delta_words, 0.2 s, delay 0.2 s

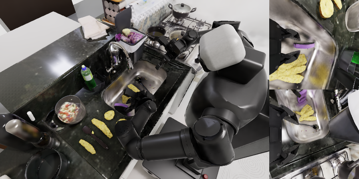R 198 759 753, -22 94 26, 76 0 65, 92. L -70 916 496, -58 80 17, 22 -6 97, 48. Camera 822, 0 81 58, 100 1 0

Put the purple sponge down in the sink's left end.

R right 0 tipaway 0 open 1 L left 2 up 5 tipnear 1 open 5
